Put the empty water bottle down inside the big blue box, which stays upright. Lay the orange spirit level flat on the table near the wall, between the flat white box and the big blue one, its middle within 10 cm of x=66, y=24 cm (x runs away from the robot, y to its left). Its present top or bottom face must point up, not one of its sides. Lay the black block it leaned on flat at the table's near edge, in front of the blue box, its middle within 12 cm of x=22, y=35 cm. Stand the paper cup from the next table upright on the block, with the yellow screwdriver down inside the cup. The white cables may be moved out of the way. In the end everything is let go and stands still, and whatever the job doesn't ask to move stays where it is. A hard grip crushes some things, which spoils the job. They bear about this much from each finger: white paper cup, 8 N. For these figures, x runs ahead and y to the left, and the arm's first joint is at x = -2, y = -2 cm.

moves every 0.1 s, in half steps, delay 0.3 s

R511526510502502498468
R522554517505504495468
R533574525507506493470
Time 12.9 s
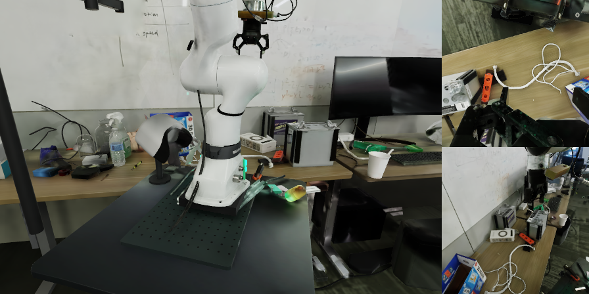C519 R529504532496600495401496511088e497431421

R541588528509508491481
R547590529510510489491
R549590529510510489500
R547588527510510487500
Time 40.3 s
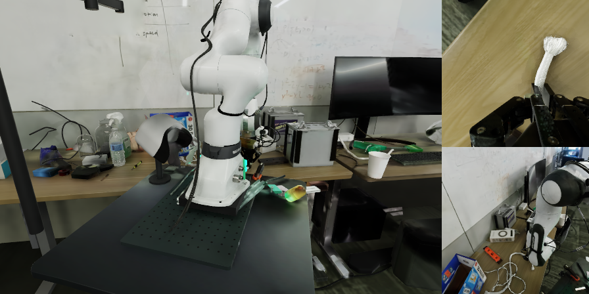C519 R534630539504600508417499555012e518465498

R500504488498502500524
R499502490500500500515
R499502494500500500505
hold
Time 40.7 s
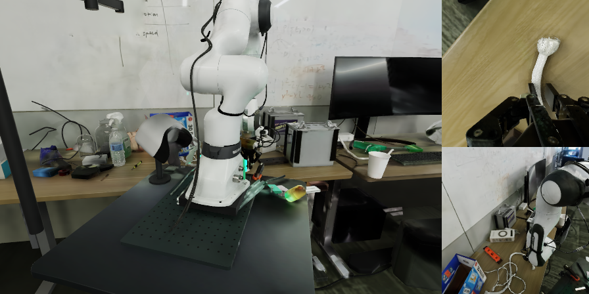C519 R534630539505600507417500556026e518465499

hold
hold
hold
hold
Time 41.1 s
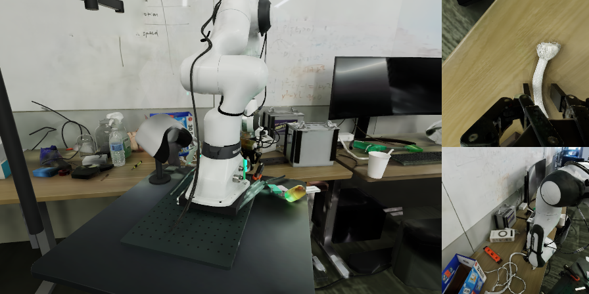C519 R533631537505600507418500557036e518465499

hold
hold
hold
hold
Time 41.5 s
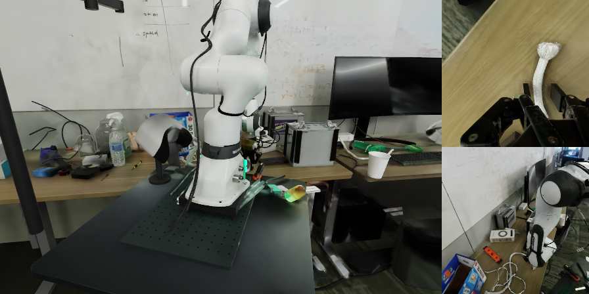C519 R533631537505600507418500557036e518465498

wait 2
R505464509500516502500
R510428515497532504500
R526412532497542506540
R535404541493548507540
R550420549493550509540
R561442555493550509540
R567464558493548509531
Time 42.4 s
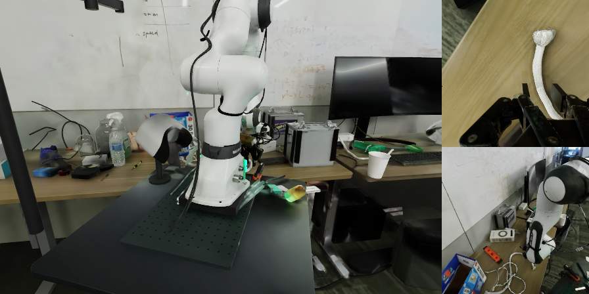C519 R537625540506600507426499567043e518461496

R569478560493548509522
R563486559493546509512
R557494554493542507500
R548500547493536507500
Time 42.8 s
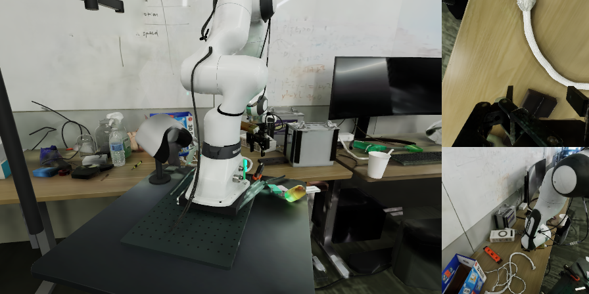C519 R547616548504600505443498582081e519456491

R532506533493526505500
R526506528493522505500
R523504523493520505500
R523502521493518505500
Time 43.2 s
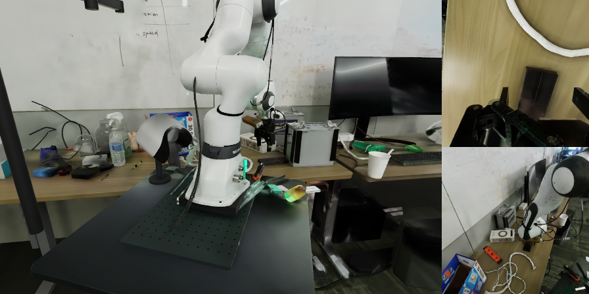C519 R555613555502600504459498591088e521457491

R522500519494516503500
R520500517494516503500
R518500517494516503500
R516502516493514505500
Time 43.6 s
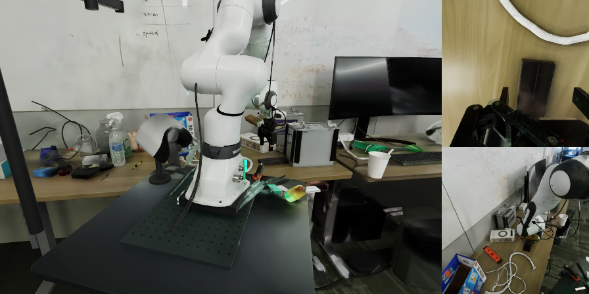C519 R558613559502600503466498594088e522459493

R516500516493514505500
R513502512493512505500
R509502507495510503500
R506502503495508503500
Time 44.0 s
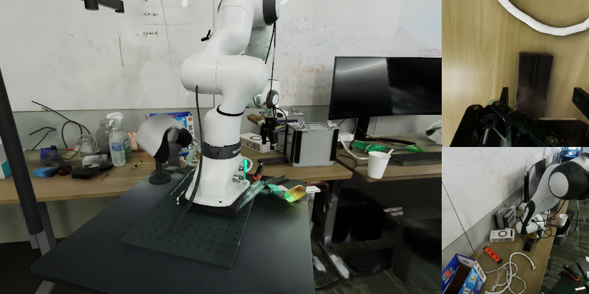C519 R561613561502600502470498596088e523460493

R502502502495506503500
R502502502495506503500
R502502502495506503500
R502502502495504503500
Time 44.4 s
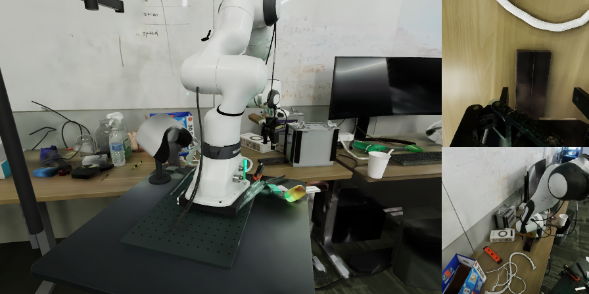C519 R562613562501600502473498596088e523461494

hold
hold
hold
hold
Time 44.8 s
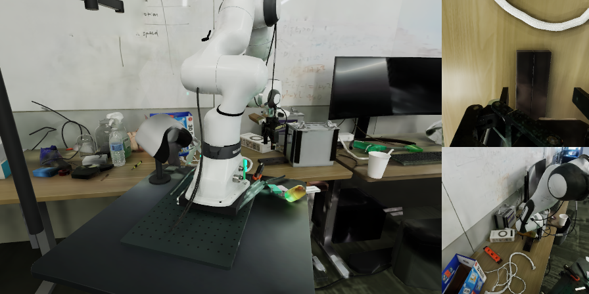C519 R562613562500600501475499597088e523461494

hold
hold
hold
hold
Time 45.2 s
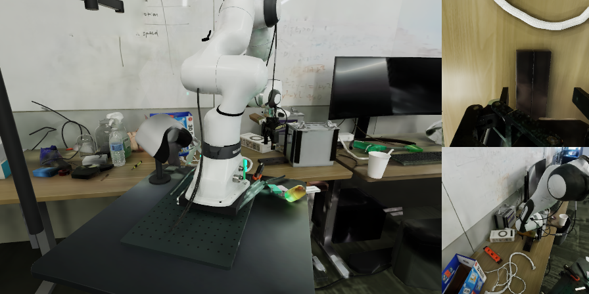C519 R562613562499600500475500597088e524462494

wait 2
R500518498
R500538500
R500560500
R503572505
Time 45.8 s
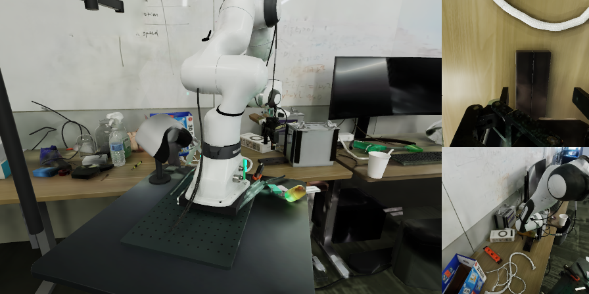C519 R562613562499600500475500597088e524462495

R507574509
R508566513505502497500
R510556515505502497500
R510544515505502497500
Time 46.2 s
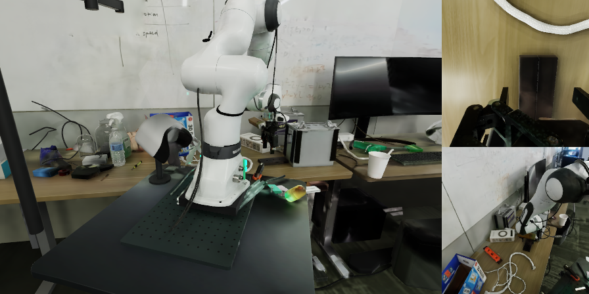C519 R561620560498600498475502597088e525466497

R508534515506500497500
R508528515506500497500
R506524513506500497500
R507524511506500497500
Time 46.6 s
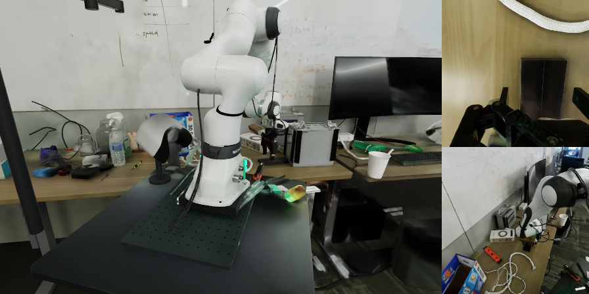C519 R562627560498600497475502597088e527472500

R507524511506500497500
R507520511506500497500
R507516511505500497500
R507510511505500497500
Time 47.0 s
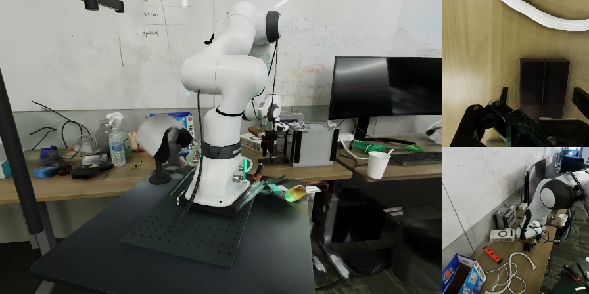C519 R562631561499600497475502597088e527474501

R507506511505500497500
R505504509505500497500
R505504507
R503504506
